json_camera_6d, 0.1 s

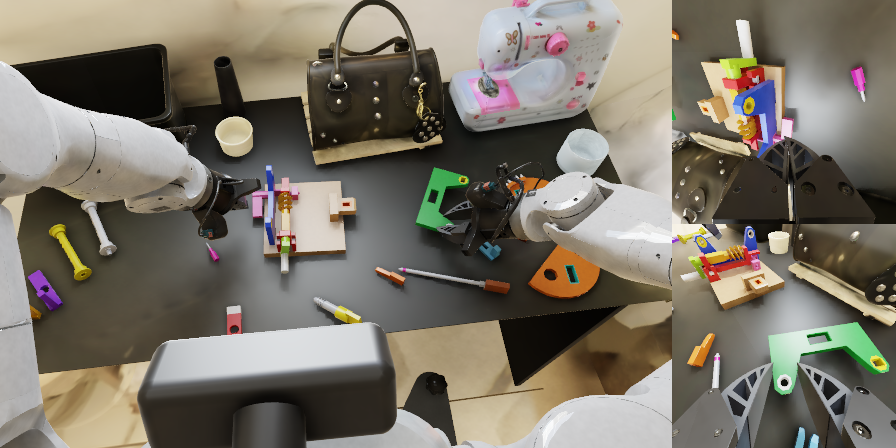R 208 3 947, -61 6 79, 50 -74 44, 29. L -170 -36 927, 30 13 95, -93 24 26, 0. Camera 856, 0 -51 -86
{"right": {"position": [0.208, 0.003, 0.947], "rotation": [-0.614, -0.666, -0.424, 0.501, -0.744, 0.443], "gripper": 0.029}, "left": {"position": [-0.170, -0.036, 0.927], "rotation": [0.195, 0.961, -0.198, -0.935, 0.243, 0.259], "gripper": 0.000}}

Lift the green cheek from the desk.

{"right": {"position": [0.206, -0.005, 0.943], "rotation": [-0.670, -0.568, -0.478, 0.419, -0.821, 0.388], "gripper": 0.000}, "left": {"position": [-0.170, -0.036, 0.926], "rotation": [0.194, 0.961, -0.197, -0.935, 0.242, 0.259], "gripper": 0.000}}
